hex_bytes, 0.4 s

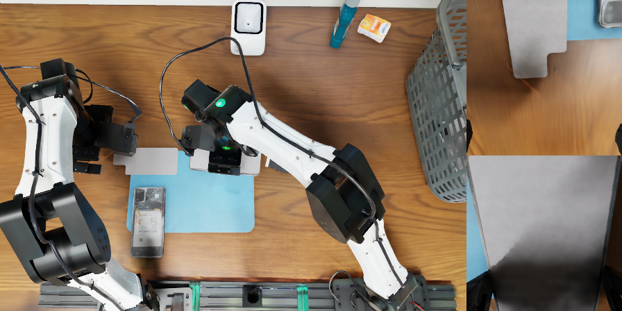R -19 856 275, -5 100 -3, 10 3 99, 76. L -292 804 275, 1 100 -1, -9 -1 -100, 98. Camera 919, 0 95 31, 100 0 0

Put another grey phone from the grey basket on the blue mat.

80D7EC96D80D7E97E95F1800800800800800800012
